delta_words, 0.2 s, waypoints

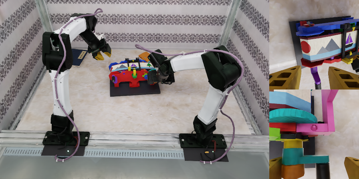R 134 733 851, 1 80 60, 100 -6 7, 78. L -151 636 923, 47 87 12, 88 -47 -2, 33. Camera 820, 0 69 73, 100 0 0

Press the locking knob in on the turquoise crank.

R left 7 up 15 near 7 ccw 1 tipleft 2 close 1 L right 0 open 1
